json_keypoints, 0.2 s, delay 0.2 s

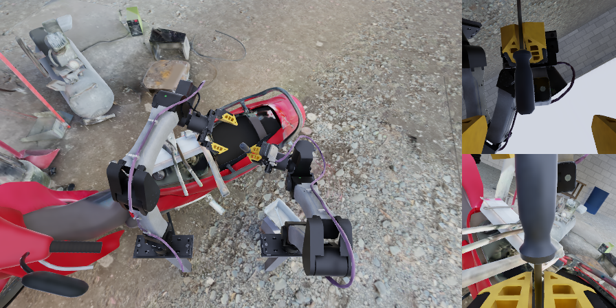R 261 -83 831, 38 92 -5, 86 -33 40, 5. L 268 -11 920, -16 -90 -40, 80 -36 48, 75. Camera -190 -12 1544, 53 -1 -85, -1 -100 0
{"right": {"points": [215.5, -194.1, 837.1, 250.6, -79.3, 825.9, 271.6, -87.4, 835.7]}, "left": {"points": [287.2, 97.0, 967.7, 305.3, -28.3, 942.5, 229.8, 5.9, 896.6]}}

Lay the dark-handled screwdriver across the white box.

{"right": {"points": [223.6, -192.5, 855.2, 263.8, -79.1, 850.1, 280.0, -86.2, 859.5]}, "left": {"points": [285.2, 94.9, 967.1, 301.0, -31.3, 945.3, 223.7, 2.6, 901.0]}}
